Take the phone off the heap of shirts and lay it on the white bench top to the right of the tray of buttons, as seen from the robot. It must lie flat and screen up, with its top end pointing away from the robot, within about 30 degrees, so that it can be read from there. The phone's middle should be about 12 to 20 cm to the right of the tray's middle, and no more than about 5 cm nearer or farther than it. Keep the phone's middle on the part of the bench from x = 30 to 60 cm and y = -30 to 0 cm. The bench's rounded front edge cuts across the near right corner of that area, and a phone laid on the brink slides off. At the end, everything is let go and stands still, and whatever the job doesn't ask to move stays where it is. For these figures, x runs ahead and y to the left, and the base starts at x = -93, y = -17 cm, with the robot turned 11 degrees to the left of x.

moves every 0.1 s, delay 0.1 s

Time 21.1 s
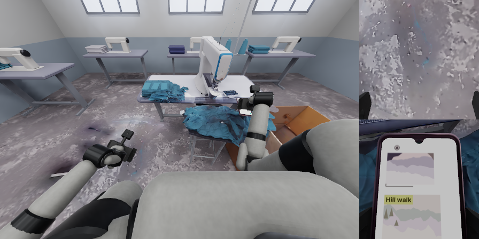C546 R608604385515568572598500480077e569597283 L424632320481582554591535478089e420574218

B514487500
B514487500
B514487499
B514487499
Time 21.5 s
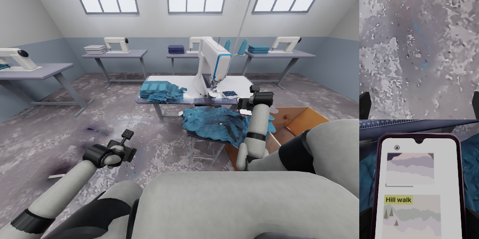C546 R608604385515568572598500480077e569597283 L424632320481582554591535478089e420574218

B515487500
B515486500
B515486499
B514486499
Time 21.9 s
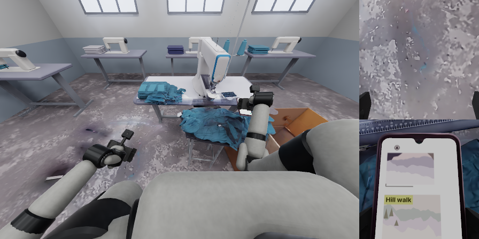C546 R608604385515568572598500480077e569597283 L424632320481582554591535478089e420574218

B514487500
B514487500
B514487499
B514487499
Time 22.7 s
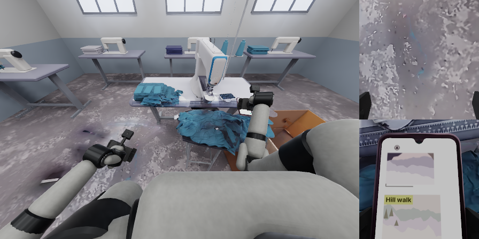C546 R608604385515568572598500480077e569597283 L424632320481582554591535478089e420574218

B514486499
B514486499
B514486499
B515487500
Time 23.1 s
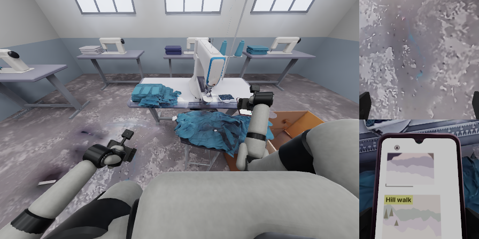C546 R608604385515568572598500480077e569597283 L424632320481582554591535478089e420574218

B515487500
B515487499
B514487499
B514487499
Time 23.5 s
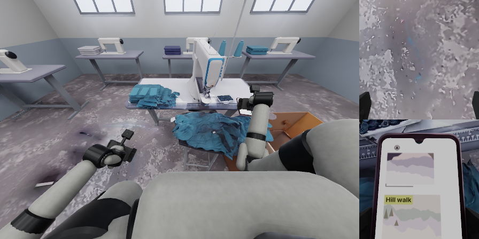C546 R608604385515568572598500480077e569597283 L424632320481582554591535478089e420574218

B514487499
B514487500
B514487499
B514486499
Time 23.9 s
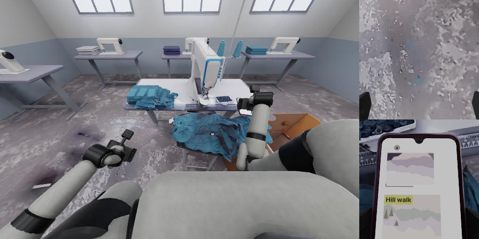C546 R608604385515568572598500480077e569597283 L424632320481582554591535478089e420574218

B514486499
B514486500
B514487500
B514487499
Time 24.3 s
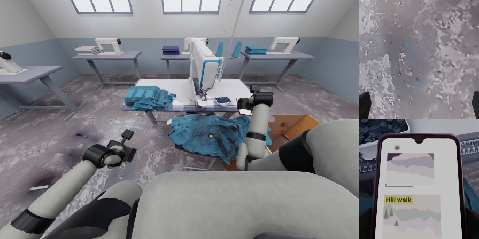C546 R608604385515568572598500480077e569597283 L424632320481582554591535478089e420574218

B514487499
B514487499
B515487500
B515487499
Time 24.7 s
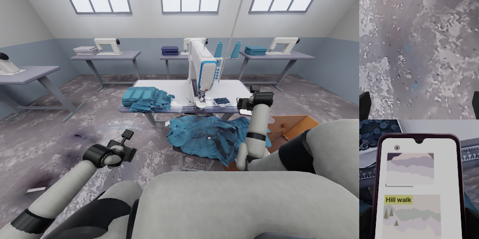C546 R608604385515568572598500480077e569597283 L424632320481582554591535478089e420574218

B515487499
B514487499
B514487500
B514487500
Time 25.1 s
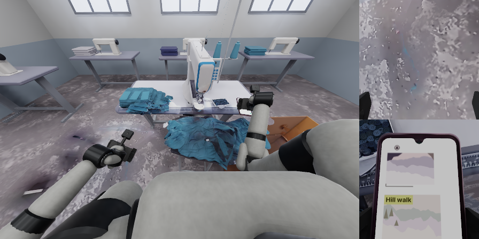C546 R608604385515568572598500480077e569597283 L424632320481582554591535478089e420574218

B514486499
B514486499
B514486499
B514487499
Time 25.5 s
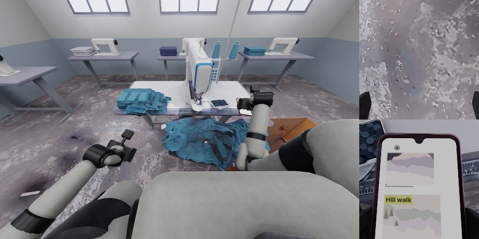C546 R608604385515568572598500480077e569597283 L424632320481582554591535478089e420574218

B514487499
B514487500
B514487500
B514487499
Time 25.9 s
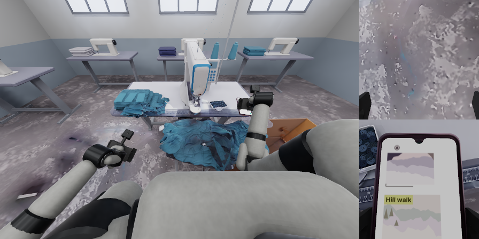C546 R608604385515568572598500480077e569597283 L424632320481582554591535478089e420574218

B515487499
B511490500
B507493500
B504496500
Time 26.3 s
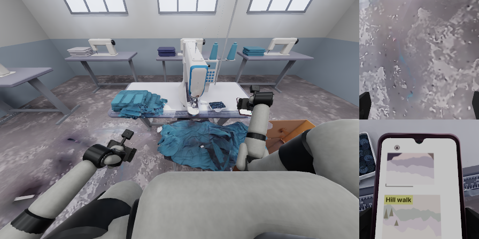C546 R608604385515568572598500480077e569597282 L424632320481582554591535478089e420574218

hold
hold
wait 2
R502509511
R504518522498500501490
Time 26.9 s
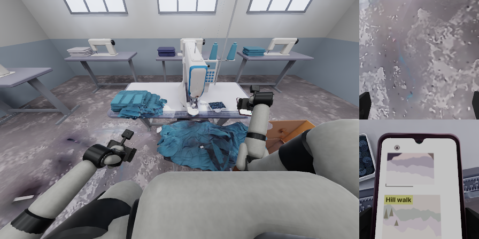C546 R608605386514568572598500481077e569596283 L424632320481582554591535478089e420574218

R503516520
R505510520499501500490
R506512525499501499490
R505517525497500500490
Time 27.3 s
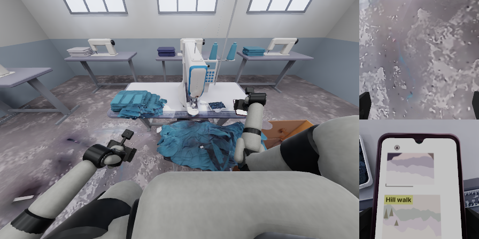C546 R608614394513571570598501482077e567592289 L424632320481582554591535478089e420574218

R504518524
R506515523499501500490
R503510518
R501507514500500500490
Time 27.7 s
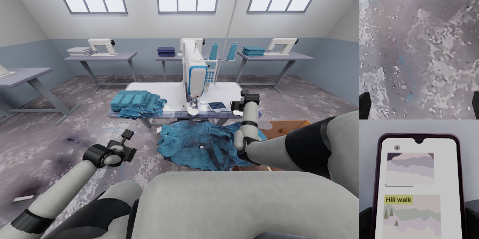C546 R610624403512574566598500482077e567585296 L424632320481582554591535478089e420574218

R502506512
R504506509
R504502505
R503501503
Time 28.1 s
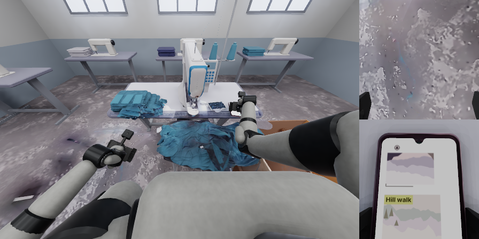C546 R609628407511574566599501483077e568580299 L424632320481582554591535478089e420574218

R503504501
R503506500
R502506498
R501508497
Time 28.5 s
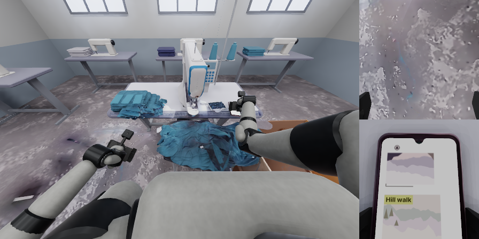C546 R610628408511573568599500483077e568579300 L424632320481582554591535478089e420574218

R501508498
R502510497
R501512496
R500511495
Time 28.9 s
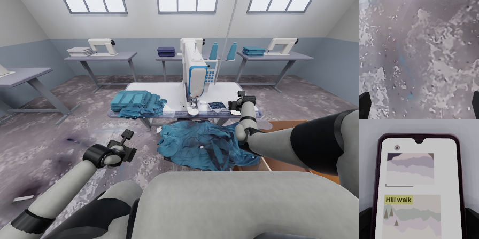C546 R610628409512572569599500483077e568578301 L424632320481582554591535478089e420574218

R500511493497501501490
R501511493497501501490
R500511493497501501490
R500511493497501501490
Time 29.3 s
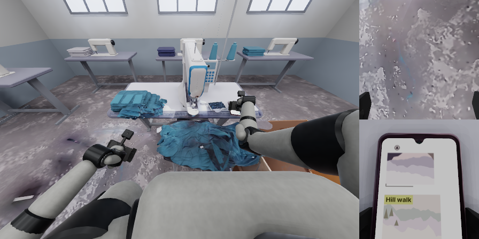C546 R610628410512572569599500483077e568578301 L424632320481582554591535478089e420574218

R500511493
R500510494
R500510494
R500510494
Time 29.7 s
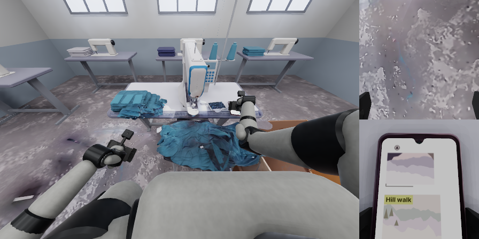C546 R610628410512572569599500483077e568577301 L424632320481582554591535478089e420574218

R499510494
R499510494
R500510494
R500510494
R500510494
R500510494
R500510494
R500510494498501501514
R500510494498501501514
R501508495498500501512
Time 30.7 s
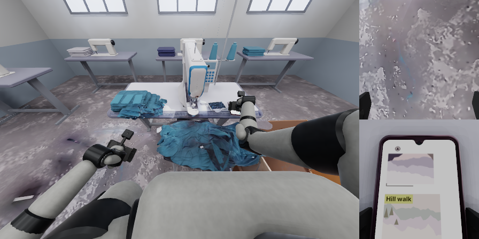C546 R610629409513572568598500482083e568577301 L424632320481582554591535478089e420574218

R499508495
R498508495
R498508495
R499508495
R498496490
R497486484
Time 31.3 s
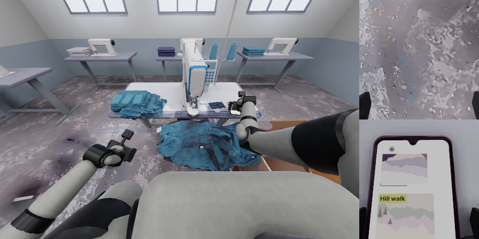C546 R611629408513573567598500482089e568579300 L424632320481582554591535478089e420574218

R496474480503500499500
R495460481508500498500
R494458479508499498500
R494460478507499498500
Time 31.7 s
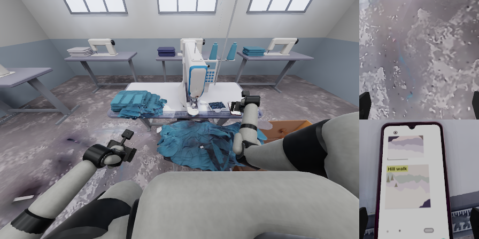C546 R609621399513571569598501480089e566589292 L424632320481582554591535478089e420574218

R497473488505499498500
R501484499503499498500
R500489504502499499500
R500487505503499498500
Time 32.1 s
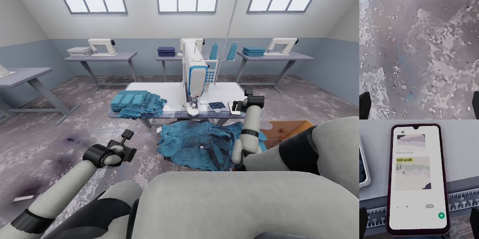C546 R608615393513569571598501481089e565594287 L424632320481582554591535478089e420574218

R500487505503499498500
R500487505502499498500
R500488505
R501492503
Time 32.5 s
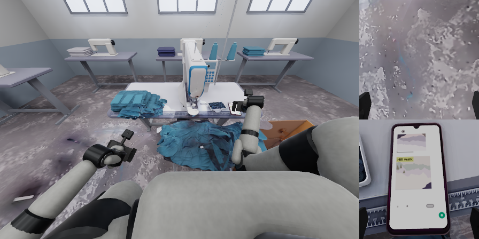C546 R608615393513569571598501481089e565594287 L424632320481582554591535478089e420574218

R501493502
R500495501
R500497501
hold
